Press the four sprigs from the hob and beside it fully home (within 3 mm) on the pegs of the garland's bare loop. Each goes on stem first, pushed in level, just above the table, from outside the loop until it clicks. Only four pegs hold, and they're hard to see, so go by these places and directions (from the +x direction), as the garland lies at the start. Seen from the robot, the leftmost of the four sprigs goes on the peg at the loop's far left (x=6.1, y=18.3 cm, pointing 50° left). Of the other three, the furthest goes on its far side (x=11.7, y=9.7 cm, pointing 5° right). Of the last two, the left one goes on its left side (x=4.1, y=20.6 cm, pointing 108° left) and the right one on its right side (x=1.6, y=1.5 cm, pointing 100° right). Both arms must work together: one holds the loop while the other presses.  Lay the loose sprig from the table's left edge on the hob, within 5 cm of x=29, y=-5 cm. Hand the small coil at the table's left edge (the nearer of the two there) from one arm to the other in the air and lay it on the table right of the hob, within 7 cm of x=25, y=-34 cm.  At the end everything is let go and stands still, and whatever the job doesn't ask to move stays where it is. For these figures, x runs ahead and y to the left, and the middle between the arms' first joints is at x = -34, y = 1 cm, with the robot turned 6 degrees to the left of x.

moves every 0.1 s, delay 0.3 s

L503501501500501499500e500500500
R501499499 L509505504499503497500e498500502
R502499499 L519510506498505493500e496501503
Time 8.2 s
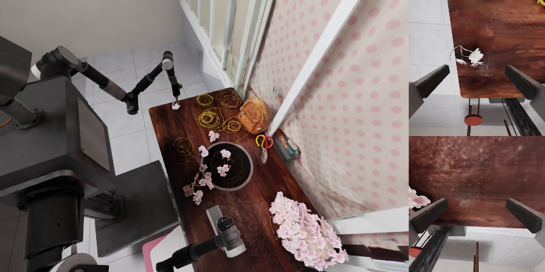C558 R514720266497600501541502409082e463706230 L452716462499600498535499407082e388699444

R501500499 L527514509498507490500e494501504
L534515512498509487500e493501505
L540515516498510485500e493501505
L542515519499510483500e492501505
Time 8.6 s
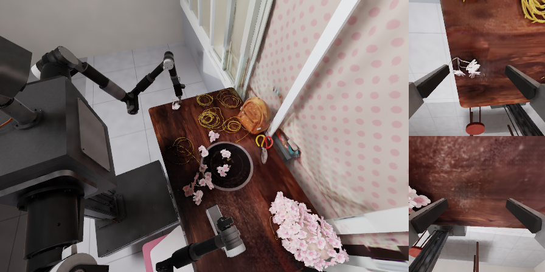C558 R514720266497600501541502409082e462706231 L460718463509600496529494405082e388699444

L543513522501509481500e491502505
L541511526502508481500e490502505
L538508530503507481500e491501506
L534504532505505482500e492501506
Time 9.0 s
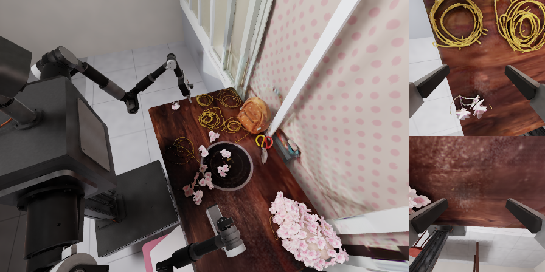C558 R514720266497600501541502409082e462706230 L480724469533594491511487401082e385699446

L528502533506503484500e492501505
L522501531506502486500e493501504
L516500528505501488500e494501504
L509500522504500492500e495500503
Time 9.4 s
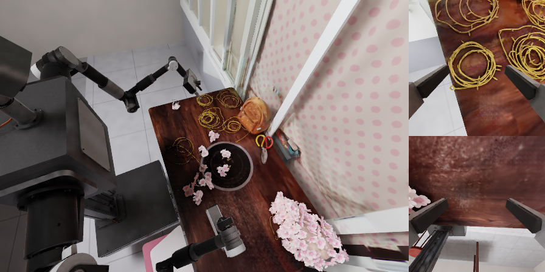C558 R514720266497600501541502409082e462706230 L497725481559581492497492400082e382700448

L503500514502499496500e497500502
L500501506e498500502
L498502502
L498501501
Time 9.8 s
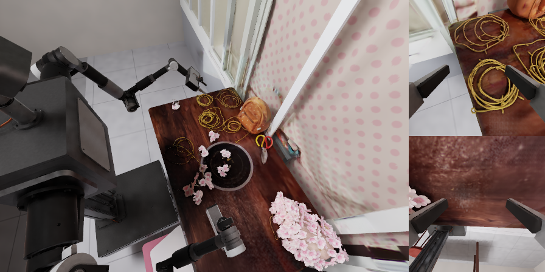C558 R514720266497600501541502409082e462706230 L505725491571570497496500400082e380700449

L498501500
L498501501
L498501501
hold
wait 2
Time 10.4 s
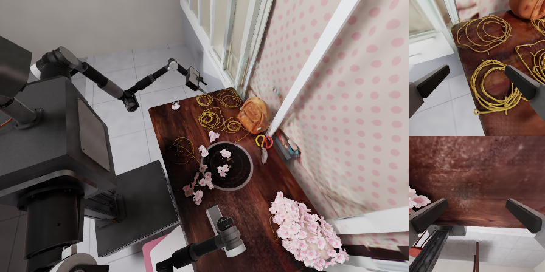C558 R514720266497600501541502409082e462706230 L505725493572570497496500400082e379700449

hold
L499505500500500500492
L498511501500501500492
L498513501500501501487
L498513501500500501489
L498513500501500500487
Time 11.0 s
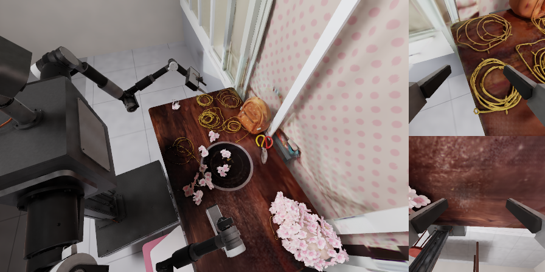C558 R514720266497600501541502409082e462706230 L504726492571570497496500400076e379701449

L497513500501500500490
L498513500
L499514499
L500514499
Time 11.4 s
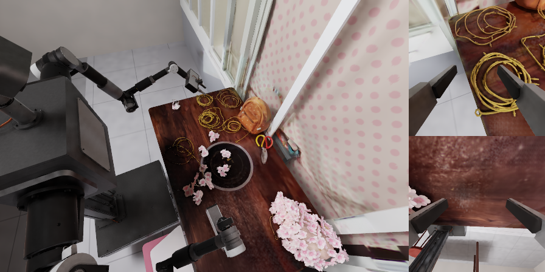C558 R514720266497600501541502409082e462706230 L503732493571570497495501400058e377701449

L500513499
L500511499
L500510499
L500505499499500500492
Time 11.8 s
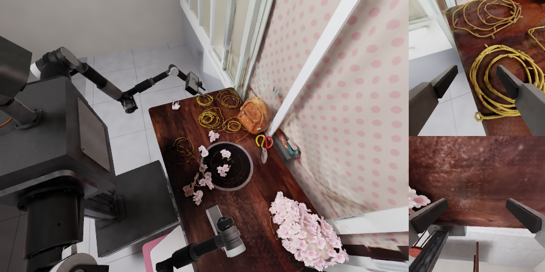C558 R514720266497600501541502409082e462706230 L503737493571570498496501400057e376702448

L500502500499500500492
L500500500500500500483
L500500500500500500483
L500500500500500500483
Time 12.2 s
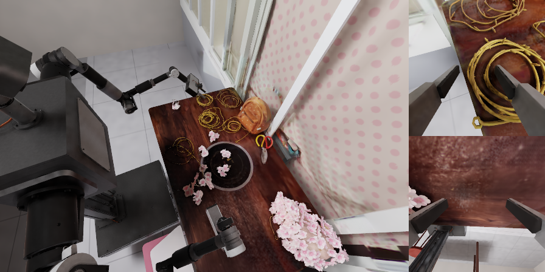C558 R514720266497600501541502409082e462706230 L503741493571571497496500400051e376702447

L500500500500500500483
L500500500500500500483
L500500500500500500492
L500500500500500500492
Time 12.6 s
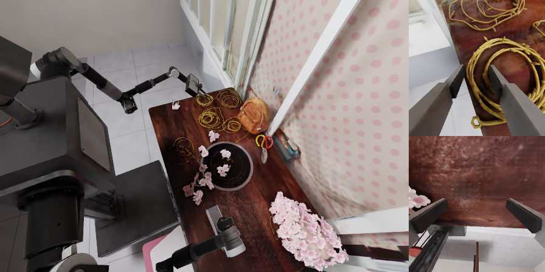C558 R514720266497600501541502409082e462706230 L503741493571571497496500400033e376702447

L500495500500500500492
L500490500
L500488500
L500488500
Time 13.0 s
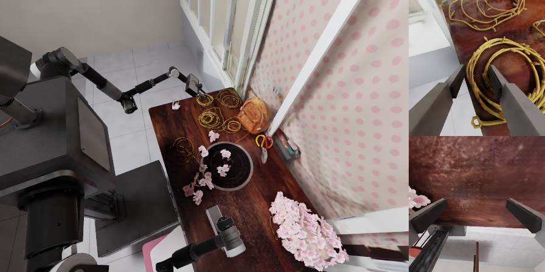C558 R514720266497600501541502409082e462706230 L503741493571571497495500400033e376702447

L500487500
L501487501
L501488501
L500487500
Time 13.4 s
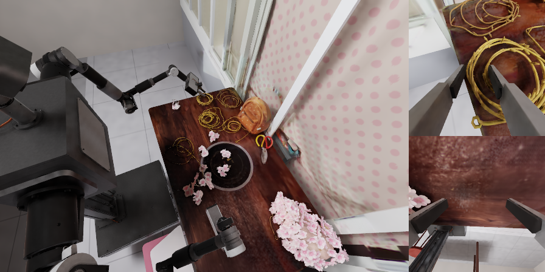C558 R514720266497600501541502409082e462706230 L503736492571571496495500400033e376702447

L500487500
L500488501
L500488500
L500487500
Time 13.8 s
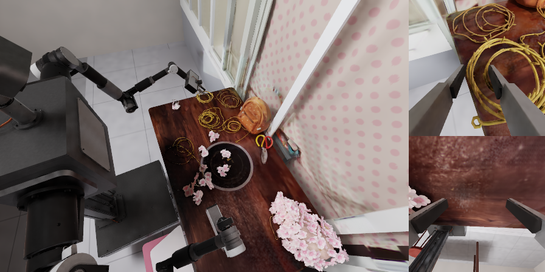C558 R514720266497600501541502409082e462706230 L503731492571571496495500400033e377701448

L501492500
L501498501
hold
hold
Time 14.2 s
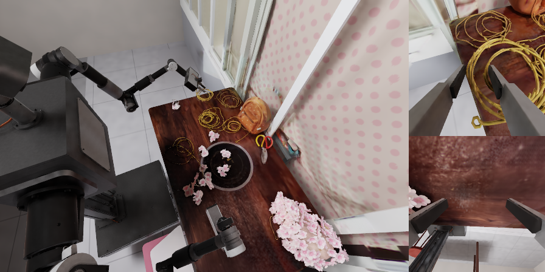C558 R514720266497600501541502409082e462706230 L503726492571571497495500400033e378701449

hold
L501501495e500500499
L504503481500501502490e501501496
L509505463501502505490e504502493
L513505445501502506490e506503489
L514503430501502505490e506505484
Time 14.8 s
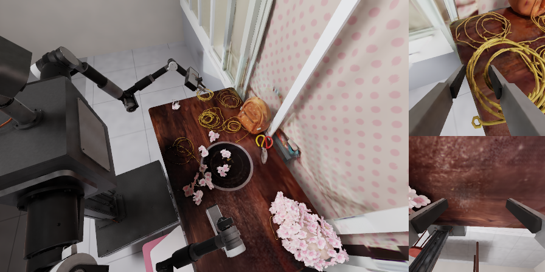C558 R514720266497600501541502409082e462706230 L503726491570571497495500400033e378701449

L514500419502502504490e507506481
L513495411502502503490e508505479
L510489407e509505478
L507482406501501499490e509505477
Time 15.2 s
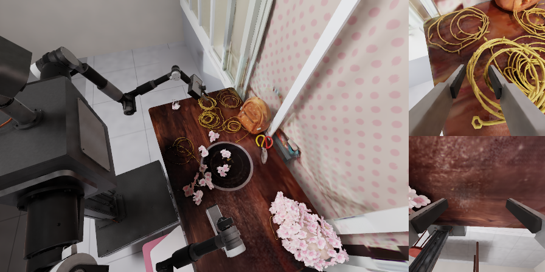C558 R514720266497600501541502409082e462706230 L508727468565576497494502400033e380702444

L503477408501500497490e508504476
L499474414499500495490e507504477
L496473424498500494490e505503479
L494475438498499494490e504502482
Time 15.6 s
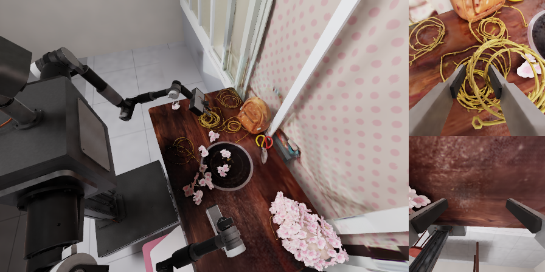C558 R514720266497600501541502409082e462706230 L512721430564577499494504400033e384704435

L494480453497500495490e503501486
L496488472498500497490e502501492
L499496489e502500497
L500500498
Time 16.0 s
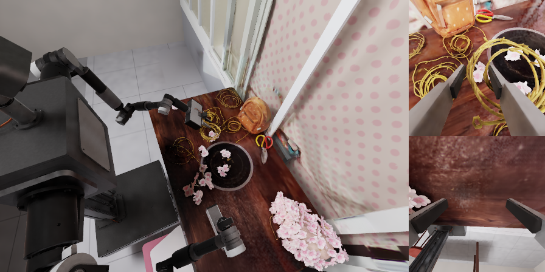C558 R514720266497600500541502409082e462706230 L510711401570571498495501400032e386705427

hold
hold
hold
R501500504e501499503
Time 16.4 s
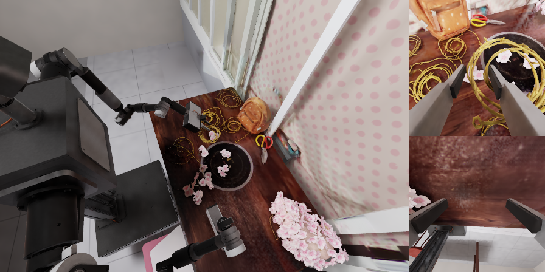C558 R514720266497600500541502409082e463706231 L509709396571570497496500400032e386706425

R503500516502502501500e504498510
R506500533503504501500e508496520
R508498549504505502500e512494529
R507496563505506502500e514491537
R506493575505507502500e515487544
R503489583505507503500e516483549
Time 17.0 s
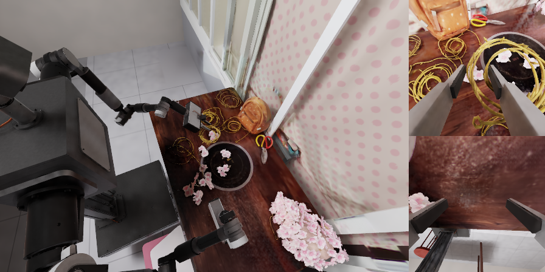C558 R516720275496600503536505407082e465705237 L509709396571570497496500400032e386706425

R500485589504507502500e517478552
R495482590502508502500e515475553
R490480589501508501500e513471553
R486478585501508500500e510469550
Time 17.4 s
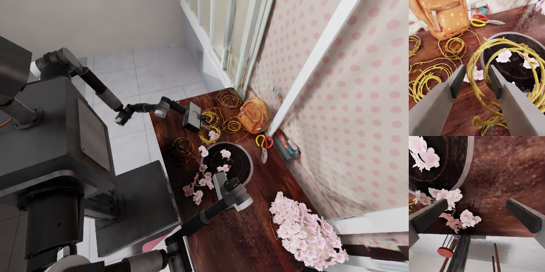C558 R518717307493599511524512404082e471699255 L509709396571570497496500400032e386706425

R483477578500508499500e507468547
R482478570498507498500e505467544
R481481561498507498500e503469539
R483483550498507497500e500473532
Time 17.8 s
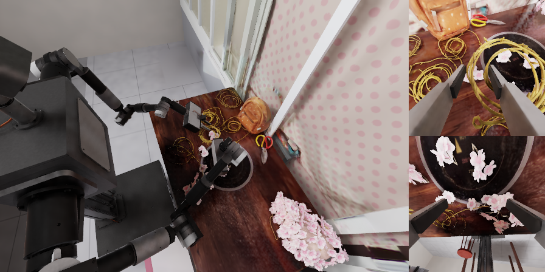C558 R514710343494599513510514402082e476687275 L509709396571570497496500400032e386706425

R486487538498506497500e499477525
R489490528499504498500e499483518
R493494516e499490510
R497497506e499496504
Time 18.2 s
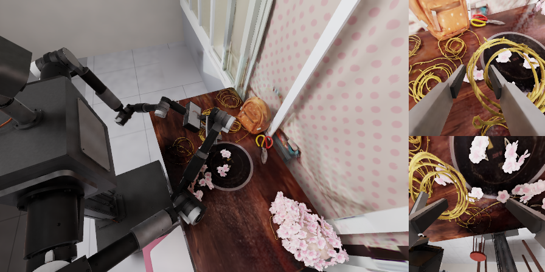C558 R507703367498599511499511401082e477676290 L509709396571570497496500400032e386706425

hold
hold
hold
hold
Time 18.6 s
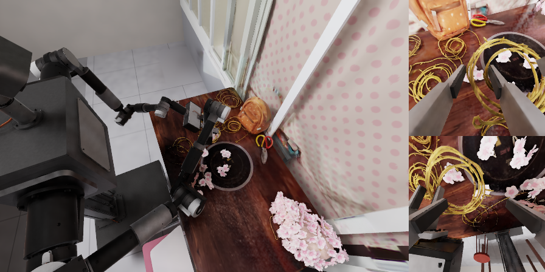C558 R505700373500599511497511401082e477672294 L509709396571570497496500400032e386706425

R502504500500501499492
R503508499500501499492
R503508499499500500486
R503507499499500500488
R503507499500500500486
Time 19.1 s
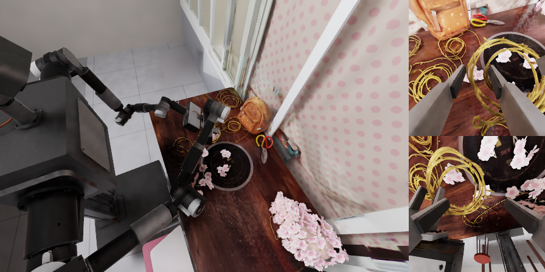C558 R505701373500599511496511401076e477672294 L509709396571570497496500400032e386706425

R503507499500500500489
R502505500500500500495
R500504500500500500493
R500505500500500500494
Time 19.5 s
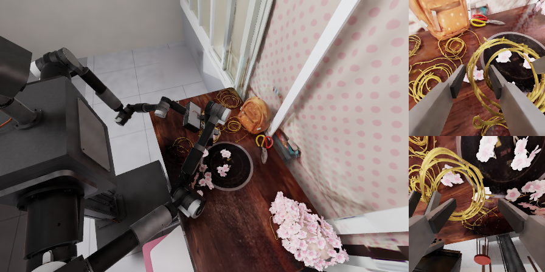C558 R507704373500599510496510401057e477673293 L509709396571570497496500400032e386706425

R501506500
R501504499e505500496
R501503499e505500496
R502504499
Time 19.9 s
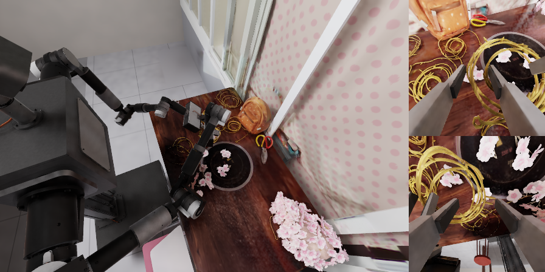C558 R507706373500599510496510401050e477674293 L509709396571570497496500400032e386706425

R500504500
R500503500
R500503500
R500503500
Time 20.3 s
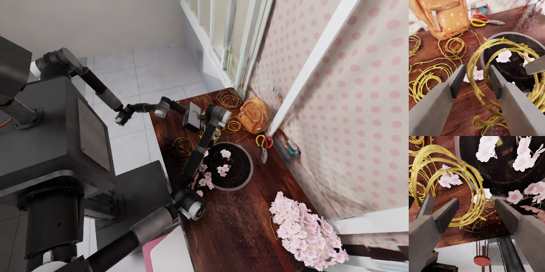C558 R507708373501599510496510401050e478674292 L509709396571570497496500400032e386706425

R500502500
R500502500
R500503500
R500503499
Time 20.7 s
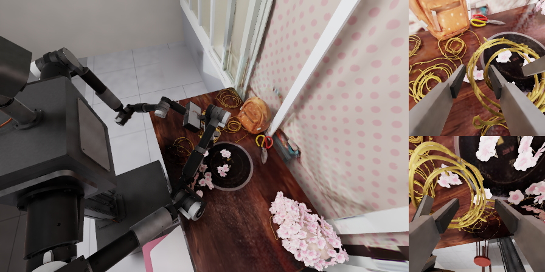C558 R507709373500599510496510401050e477674292 L509709396571570497496500400032e386706425

R500503499
R501502500
R500503500
R500503500
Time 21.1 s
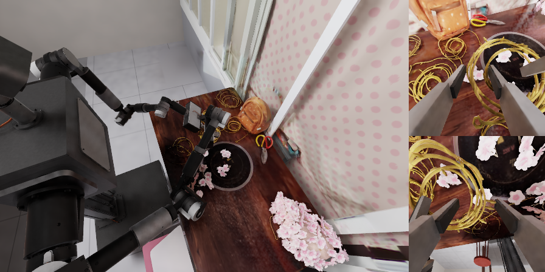C558 R507710373500599510496510401050e477675291 L509709396571570497496500400032e386706425

R500503500
R500502500e504500497
R500501499500500500492e505499497
R501501499500501499492
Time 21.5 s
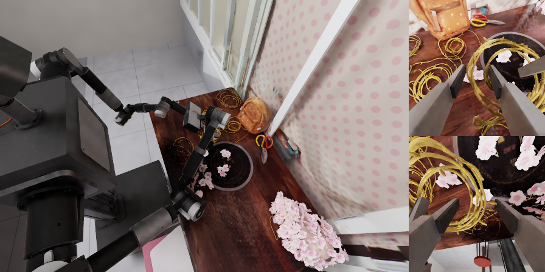C558 R507711373500599510496510401050e477675291 L509709396571570497496500400032e386706425

R500500500500500500483
R500500500500500500483
R501500500500500500483
R500500500500500500483
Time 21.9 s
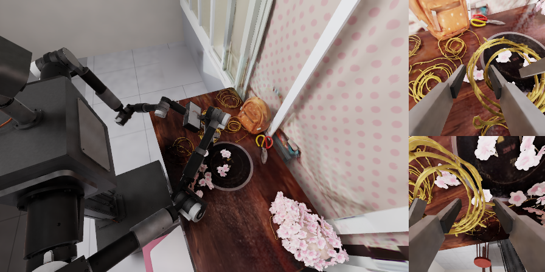C558 R507711372501599510496510401038e478675290 L509709396571570497496500400032e386706425

R500500500500500500485
R500500500500500500486
R500500500500500500492
R500500500500500500492
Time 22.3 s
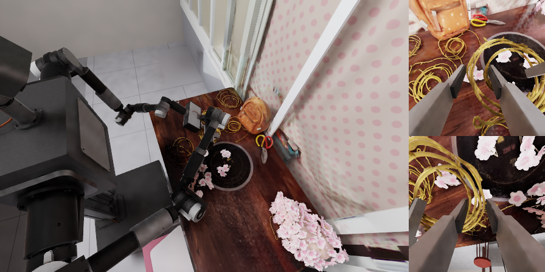C558 R507711372501599510496510401023e478675290 L509709396571570497496500400032e386706425

R500500500500500500492
hold
hold
hold
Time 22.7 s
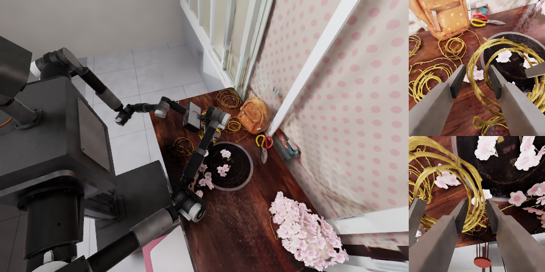C558 R507711372501599510496510401023e478675290 L509709396571570497496500400032e386706425

L500500500500500500518
L500500500500500500518
L500500500500500501506
hold
hold
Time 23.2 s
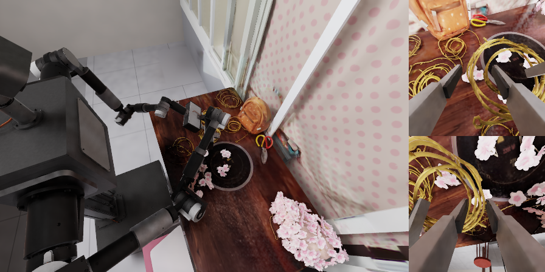C558 R507711372501599510496510401023e478675290 L509709396571570497496500400046e386706425

hold
L498496500
L497491500
L497489500
L496490499
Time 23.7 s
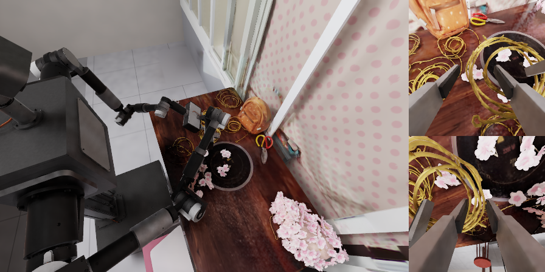C558 R507711372501599510496510401023e478675290 L508709396571571497496500400049e386705425

L496490499e504497509
L497490500e505496511
L497489501
L497489501
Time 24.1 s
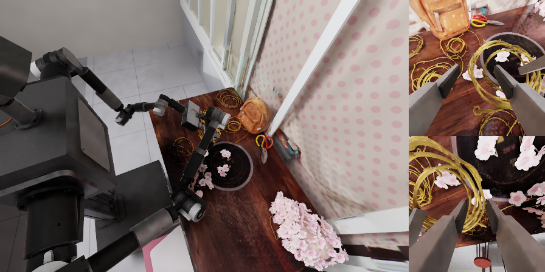C558 R507711372501599510496510401023e478675290 L507705395571571497496500400049e388705425

L498494500
hold
hold
hold
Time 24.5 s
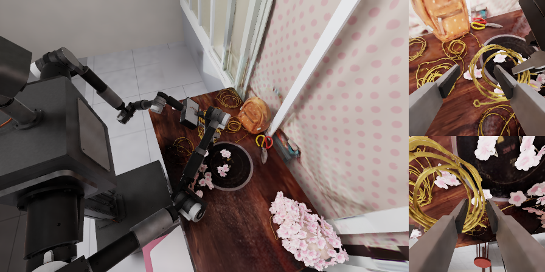C558 R507711372501599510496510401023e478675290 L506701396571571497496500400049e390704428

R506504492e502504494
R524514469501500503490e507514476
R545527436502500506490e512527453
R560536404503501506490e513536431
R565540376503502504490e508538414
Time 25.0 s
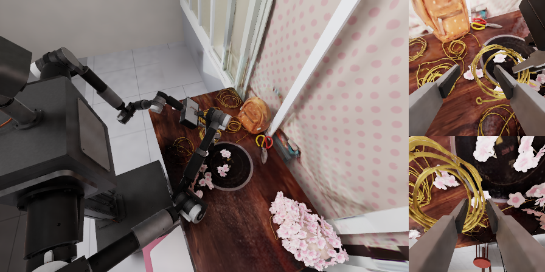C558 R510713370500599511497511401023e479677286 L506701396571571497496500400049e390704428

R562538356501503500490e502535404
R552531349499503497490e495527403
R538519358497501496490e491517412
R524509385496500496490e490508431
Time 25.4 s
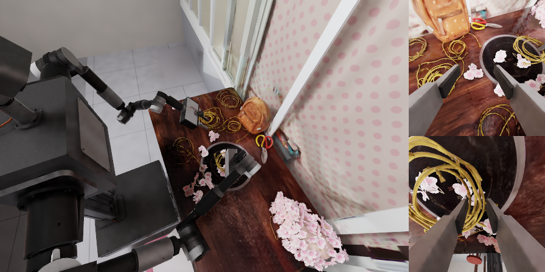C558 R534727327494599515496515401023e482690259 L506701396571571497496500400049e390704428

R513502428496501497490e493503457
R504500471e497500483
R501500495
hold
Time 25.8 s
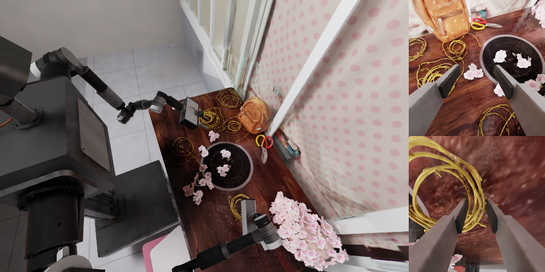C558 R548733275499599511496511401023e479697227 L506701396571571497496500400049e390704428

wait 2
L501503498500500501500e502499499
L505513494499499505500e509496496
L508524488498498511500e519492491
L509531483497497516500e528487486
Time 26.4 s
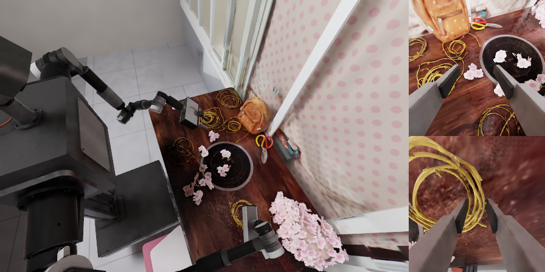C558 R548733271500600510496510401023e479697223 L506701396570571497496500400049e391703427

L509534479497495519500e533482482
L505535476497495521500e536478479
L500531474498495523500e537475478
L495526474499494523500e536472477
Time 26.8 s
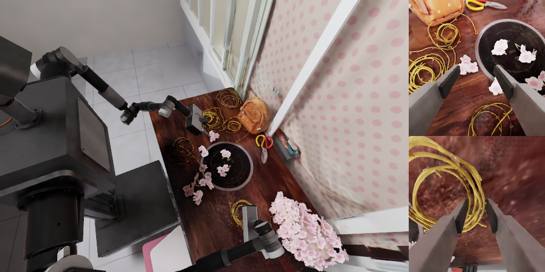C558 R548733271500600510496510401023e479697223 L508713390556583497500496400049e399699423

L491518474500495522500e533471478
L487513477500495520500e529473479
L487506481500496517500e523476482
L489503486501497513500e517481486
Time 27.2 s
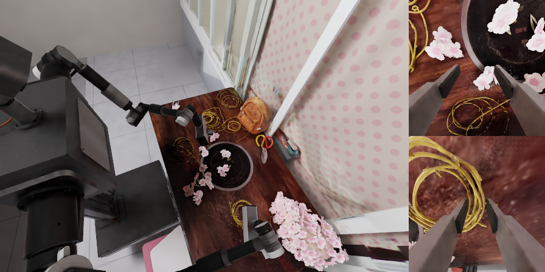C558 R548733271500600510496510401023e479697223 L506726379524597498510496401049e413689414

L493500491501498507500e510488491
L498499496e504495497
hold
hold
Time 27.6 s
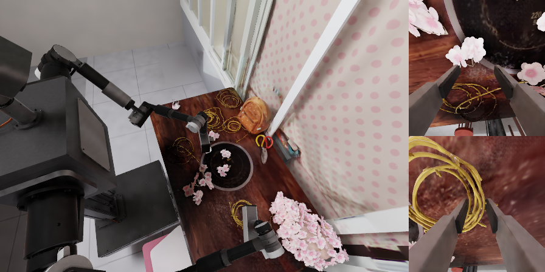C558 R548733271500600510496510401023e479697223 L501730372502600500516499401049e422680407

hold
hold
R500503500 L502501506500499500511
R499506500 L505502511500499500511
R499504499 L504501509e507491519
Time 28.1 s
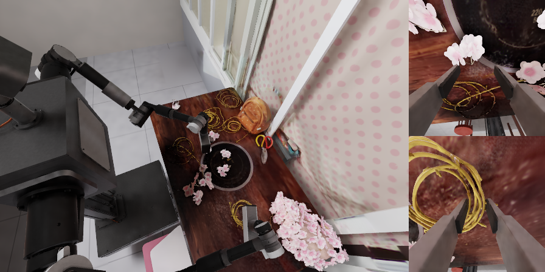C558 R548733271500600510496510401023e479697223 L501729372501600500516500401049e422679407

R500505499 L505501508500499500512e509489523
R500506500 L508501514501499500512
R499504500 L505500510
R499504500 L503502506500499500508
